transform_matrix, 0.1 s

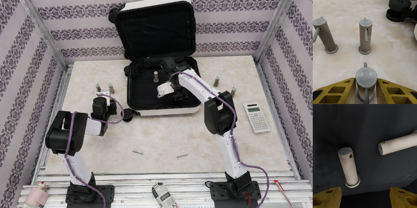R 467 -99 95, 35 -10 -93, 91 27 31, 51. L 444 258 53, 89 -1 -46, 0 -100 2, 20. Camera -174 -15 977, 54 3 -84, -2 -100 -4
right matrix: -0.219 0.912 0.346 0.467 0.958 0.269 -0.104 -0.099 -0.188 0.309 -0.932 0.095; gripper: 0.051
left matrix: 0.464 0.001 0.886 0.444 0.018 -1.000 -0.008 0.258 0.885 0.020 -0.464 0.053; gripper: 0.020

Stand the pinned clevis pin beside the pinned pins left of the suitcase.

left matrix: 0.456 0.026 0.889 0.451 0.008 -1.000 0.025 0.260 0.890 -0.005 -0.456 0.049; gripper: 0.000
